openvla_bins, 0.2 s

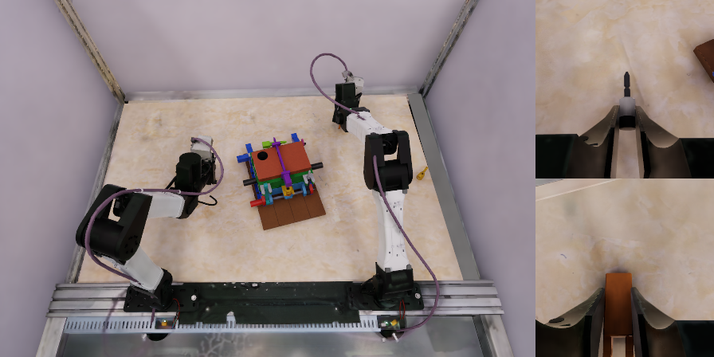R 278 -227 1182, 24 -35 91, 96 21 -17, 23. L -183 -43 1057, 17 -58 80, 99 13 -11, 15. Camera 945, -3 -49 -87

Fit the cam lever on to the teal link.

128 128 127 127 128 128 1 128 128 128 128 128 128 0
